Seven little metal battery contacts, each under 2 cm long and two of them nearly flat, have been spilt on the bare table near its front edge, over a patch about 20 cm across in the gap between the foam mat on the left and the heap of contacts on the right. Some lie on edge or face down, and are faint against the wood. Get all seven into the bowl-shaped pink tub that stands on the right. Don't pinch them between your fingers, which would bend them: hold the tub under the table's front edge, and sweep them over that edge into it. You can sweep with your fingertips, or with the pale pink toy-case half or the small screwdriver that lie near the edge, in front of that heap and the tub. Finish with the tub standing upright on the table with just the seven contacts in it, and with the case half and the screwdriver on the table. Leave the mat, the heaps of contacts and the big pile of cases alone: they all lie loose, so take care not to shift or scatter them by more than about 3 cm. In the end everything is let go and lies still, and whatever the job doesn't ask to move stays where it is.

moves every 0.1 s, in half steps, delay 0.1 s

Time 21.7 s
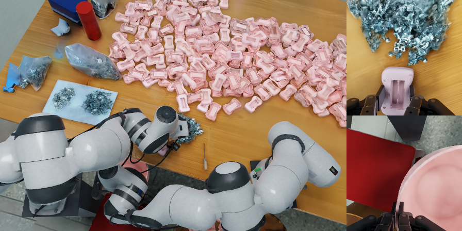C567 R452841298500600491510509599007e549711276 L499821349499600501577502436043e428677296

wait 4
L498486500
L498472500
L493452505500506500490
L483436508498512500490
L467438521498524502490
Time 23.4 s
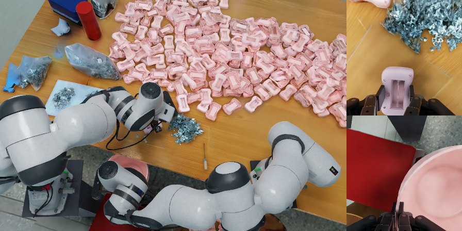C567 R452841297500600491510509599007e549711276 L481812374498600504534504406043e421669307

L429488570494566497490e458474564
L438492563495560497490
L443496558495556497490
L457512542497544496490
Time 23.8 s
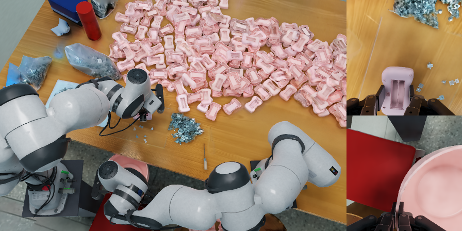C567 R452841297500600491510509599007e549711276 L471812386498600503504503400036e419668314

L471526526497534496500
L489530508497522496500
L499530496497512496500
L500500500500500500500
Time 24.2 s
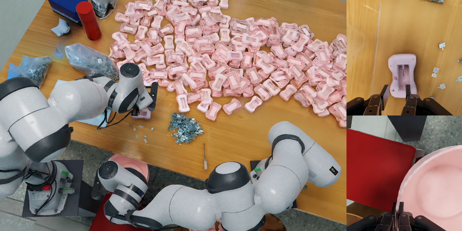C567 R452841297500600491510509599007e549711276 L466816390499600501490501400032e420669318

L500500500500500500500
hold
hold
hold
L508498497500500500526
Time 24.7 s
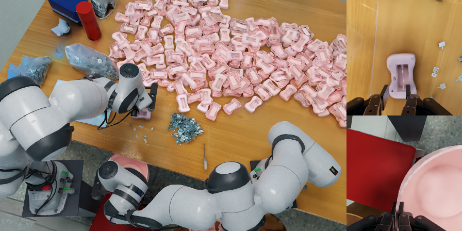C567 R452841297500600491510509599007e549711276 L466816390499600501490501400032e420669318

L513498494500500500526
L515500492498498498524
L521500491498498498511
L523500491
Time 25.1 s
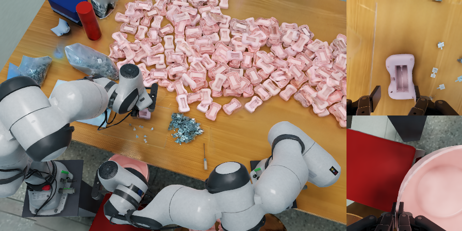C567 R452841297500600491510509599007e549711276 L467816389499600501490501401058e420669318

L523500491
L523506493
L521512493
L518512496
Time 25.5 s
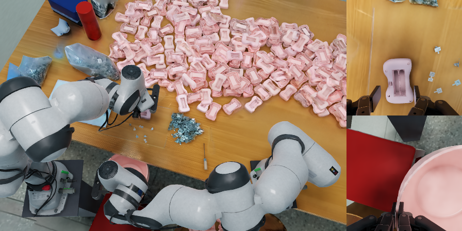C567 R452841298500600491510509599007e549711276 L469817388499600501489501401058e420669318

L514518500
L512520502
L511522505
L511524507
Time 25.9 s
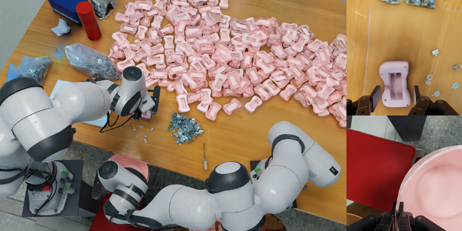C567 R452841298500600491510509599007e549711276 L469819386499600500491500400058e422670318

L511524509
L511522509
L511518509
L513516508
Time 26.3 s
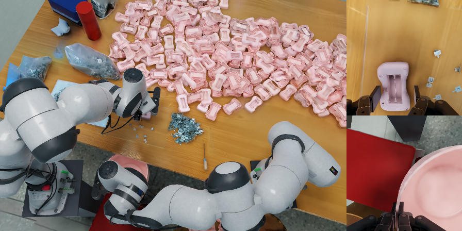C567 R452841298500600491510509599007e549711276 L469821387499600500491500400058e424671318

L513514508
L513512506
L513512506
L511512507
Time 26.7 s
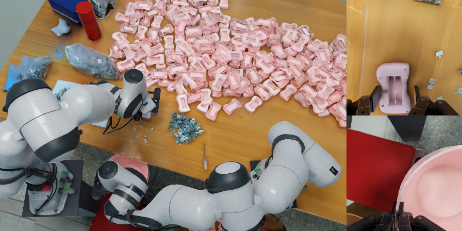C567 R452841298500600491510509599007e549711276 L469822387499600500491500400058e425672318

L513512506
L511512507
L513514506
L513514506
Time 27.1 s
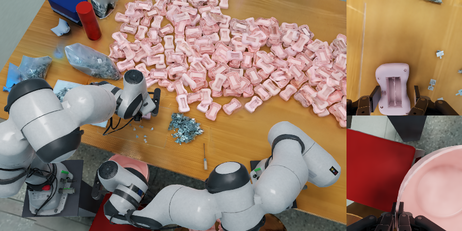C567 R452841298500600491510509599007e549711276 L469823387499600500491500400058e425673319

L513514506
L511514507
L511512507
L511514507
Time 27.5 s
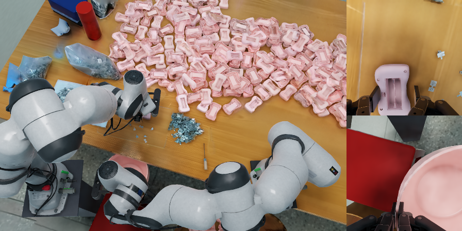C567 R452841298500600491510509599007e549711276 L469824387499600500491500400058e426673319

L500500500500500500500
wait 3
L500492500500500500495
L500482500500500498495
L497478492500500498489
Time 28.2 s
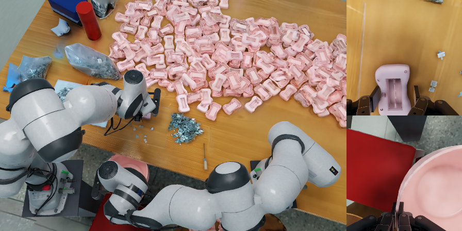C567 R452841298500600491510509599007e549711276 L469824387499600500492500400053e426673319

L492474485500502498493
L485474468500504498494
L479476452498506498500
L474478443498506498500
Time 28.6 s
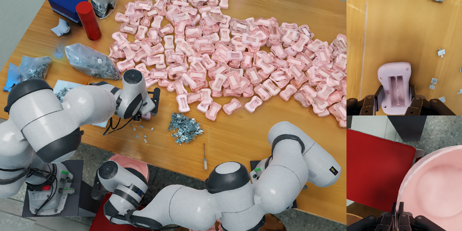C567 R452841298500600491510509599007e549711276 L468823386499600501490501400046e424672318

L474480441498506498500
L478482442
L482484446
L488484441
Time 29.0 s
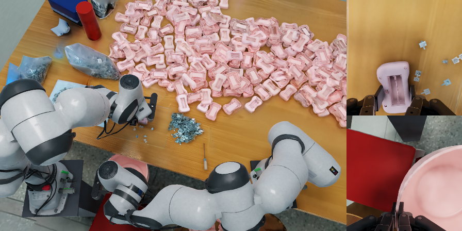C567 R452841298500600491510509599007e549711276 L465822379498600500488500401046e421669316

L489486437
L492486430
L492486426
L492486426
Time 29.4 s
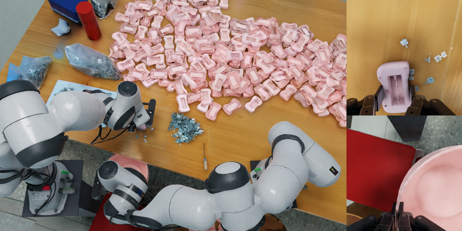C567 R452841298500600491510509599007e549711276 L463822372498600501488501401046e417667314

L492486426
L490486425
L490486425
L490488425497508494500
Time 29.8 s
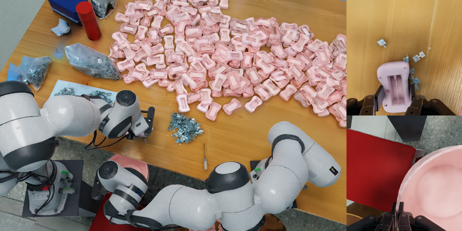C567 R452841298500600491510509599007e549711276 L462822363497600501488501401046e413665312

L492488424497514494500
L490490425495518495500
L489490423495518495500
L490490427495518495500e445480514
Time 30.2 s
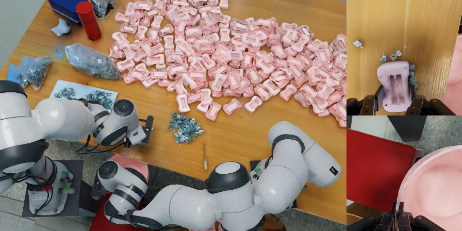C567 R452841298500600491510509599007e549711276 L461822355497600502480501402046e409663311

L490490429495518495500e446480518
L489490435495516495500
L490492439495512495500
L490494445493508495500
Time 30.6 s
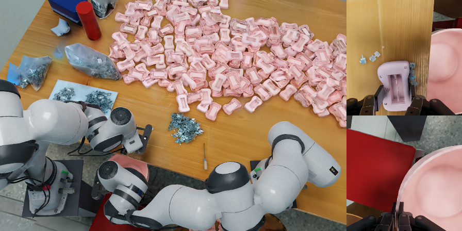C567 R452841298500600491510509599007e549711276 L459821348498600503473502404046e404661311

L491494447493504495500
L493494452493502495500
L496494454493502495500
L499496462493502495500
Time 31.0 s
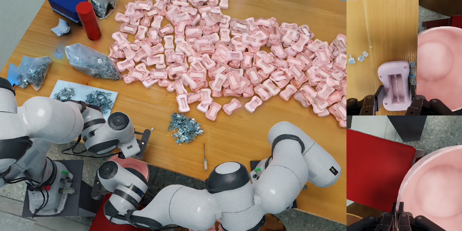C567 R452841298500600491510509599007e549711276 L458821344498600502471502404046e402660313

L500498468495500495500
L500500474495500495500
L501500478
L501502478
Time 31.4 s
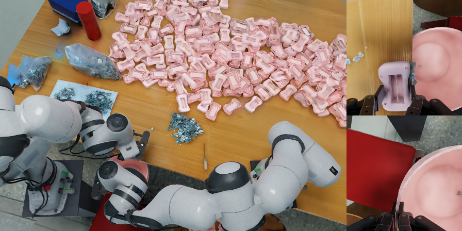C567 R452841298500600491510509599007e549711276 L457821343498600502471501404046e401660314

L501504478
L501504480
L500504484
L499502490
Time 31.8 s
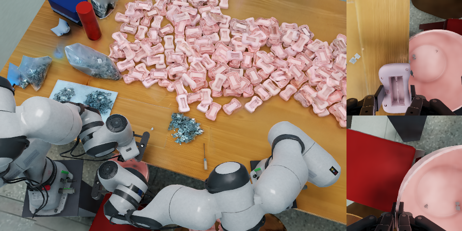C567 R452841298500600491510509599007e549711276 L458821341499600500472500404046e401660313

L497502494
L497502496
L497502494
L499500496
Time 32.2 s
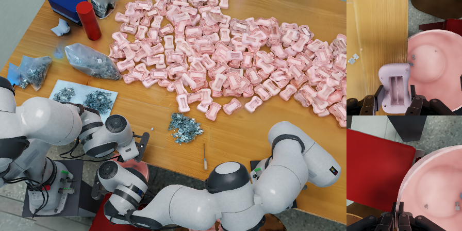C567 R452841298500600491510509599007e549711276 L457821340500600500471500404046e401660313

L501500496
L501498496
hold
hold
